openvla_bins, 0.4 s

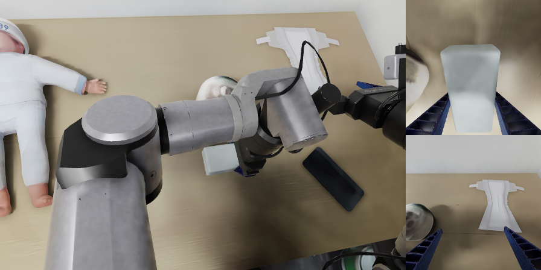R 317 -112 600, -27 -56 78, 96 -16 22, 103. L 80 55 667, -17 35 92, 19 93 -32, 66. Camera 709, 16 -34 -93

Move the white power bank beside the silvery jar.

128 128 128 128 128 128 255 126 137 148 129 129 128 63
